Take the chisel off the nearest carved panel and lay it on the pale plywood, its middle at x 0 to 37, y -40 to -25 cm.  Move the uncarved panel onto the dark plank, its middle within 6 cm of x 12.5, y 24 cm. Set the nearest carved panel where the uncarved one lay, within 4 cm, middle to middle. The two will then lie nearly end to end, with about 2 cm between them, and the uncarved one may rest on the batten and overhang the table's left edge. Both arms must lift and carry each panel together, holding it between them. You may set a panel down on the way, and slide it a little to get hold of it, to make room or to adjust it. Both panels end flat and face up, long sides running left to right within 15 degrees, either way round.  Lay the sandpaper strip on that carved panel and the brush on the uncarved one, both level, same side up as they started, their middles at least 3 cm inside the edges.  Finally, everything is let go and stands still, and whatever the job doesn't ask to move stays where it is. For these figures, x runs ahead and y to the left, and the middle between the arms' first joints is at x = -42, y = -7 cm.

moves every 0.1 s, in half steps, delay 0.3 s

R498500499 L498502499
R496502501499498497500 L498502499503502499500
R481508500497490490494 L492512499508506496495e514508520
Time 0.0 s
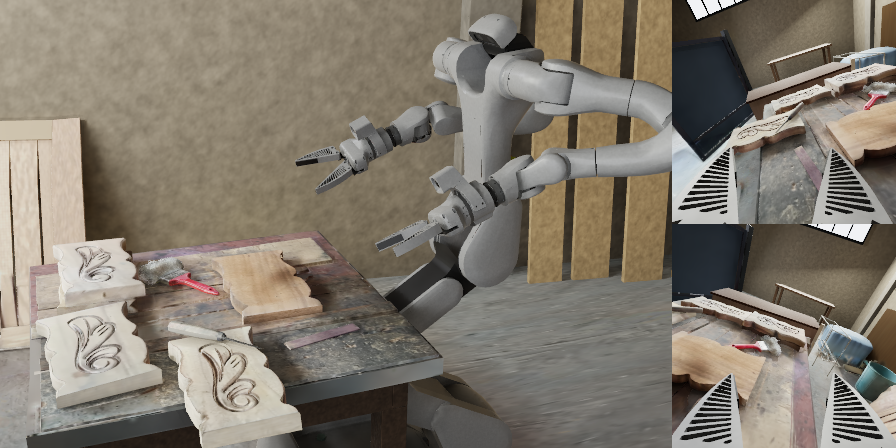C520 R480650761411534469458467585119e641616794 L525652639412536469479528594119e674589636

R466508499495486485494 L485522499511510493495e515512522
R448504497493482483487 L480524491516512491489
R440506496492478480490 L475528493519516490491
R432504495491476478486 L472530494519516488488
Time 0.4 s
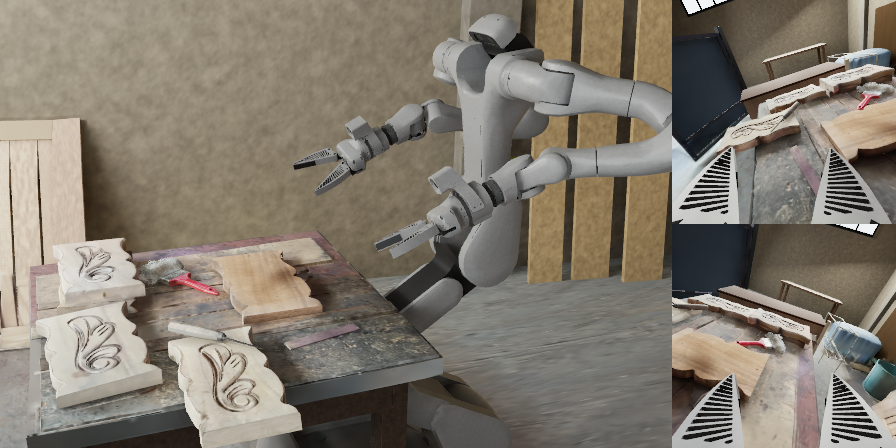C520 R478652762415539465452470583114e634624796 L524653640412539474483525595115e675589637

R432504495491474478491 L472530494519518488492e477528481
R429502496493476478486 L470528496517518489488e469528474
R430506499495476479490 L467528491517516489492
R427510502502478482482 L463526491512512485487
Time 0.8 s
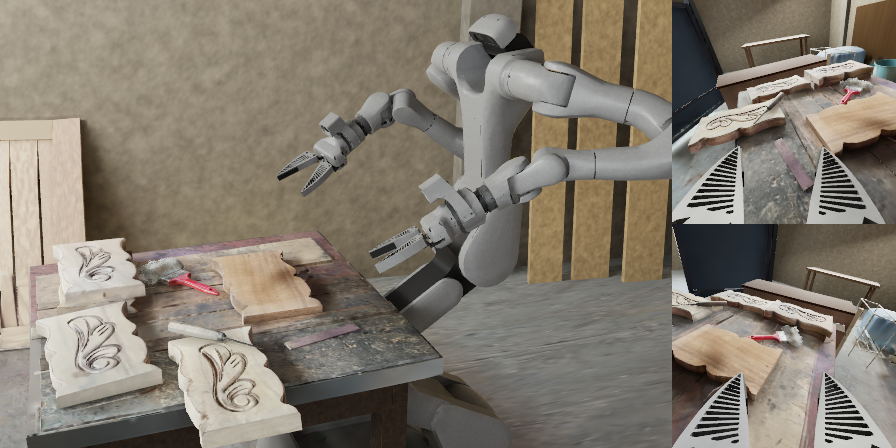C520 R467656761432551447433487573092e599647806 L518661640414550494498510600095e672591635

R423514507509480482487 L461526490505508480491
R448508503507486487495e405456560 L470512494500504487500
R444506508511488493484e416448557 L469510491498502487491
R438520508519486490484 L468520495498502480491
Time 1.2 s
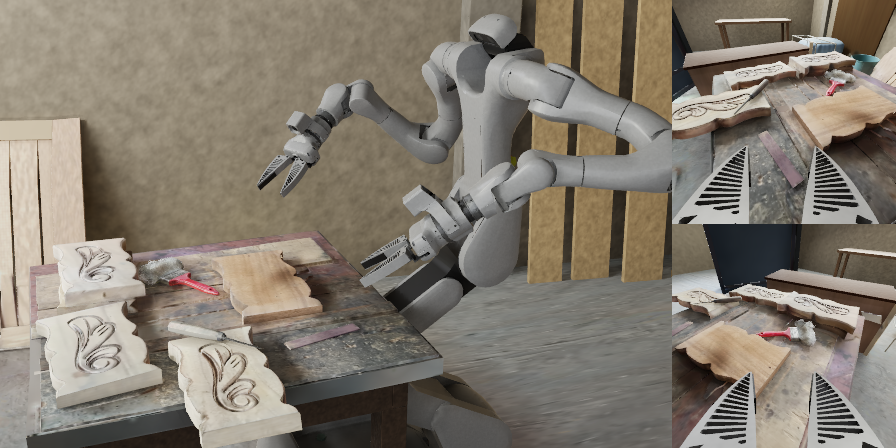C520 R454661760451560437421499561067e567647819 L512667639420560506507498600076e662594626

R435512509518486491494 L463512489493502483500
R432504508517486493486 L462510489493502483491
R428510504517484493485 L460516488495500479491
R431498510514488496493e415422519 L461510484493500483500
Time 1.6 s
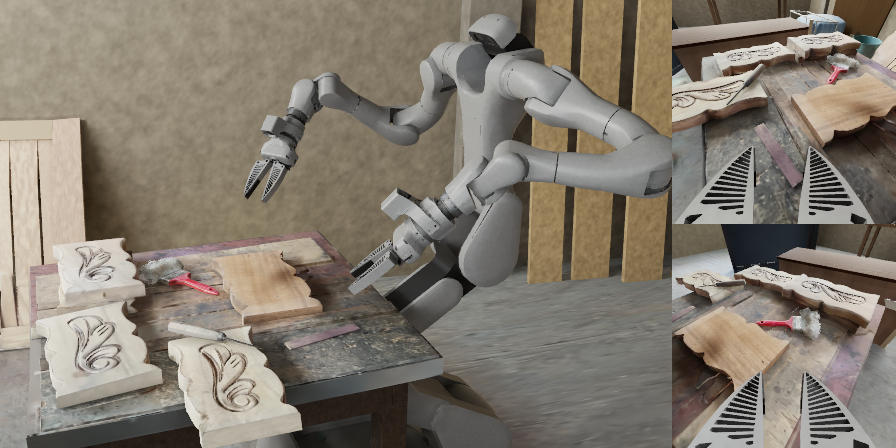C520 R444665761462570439415500553050e548636828 L507671639428569507507498600067e646590616

R431494510515484499491e420418516 L455506482493498485494e395432478
R426500516520478503491 L455514489496496482494e390472474
R430482511517474512491 L442490473493486489495
R438474508513472517500 L435478473494476492500e426588482
